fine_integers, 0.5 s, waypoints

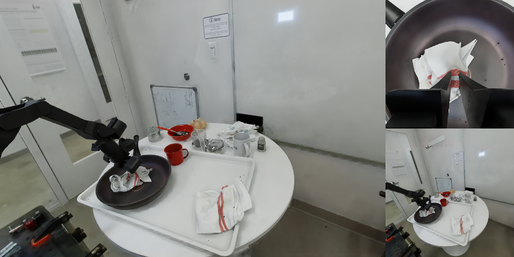R 475 117 86, 36 1 -93, 1 -100 -1, 7. Camera 134 -527 554, 70 57 -43, 57 -81 -14
47488,11666,8555,-30815,-111,-5659,732

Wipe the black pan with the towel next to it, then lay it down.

46990,7986,7788,-31086,-107,-4946,0
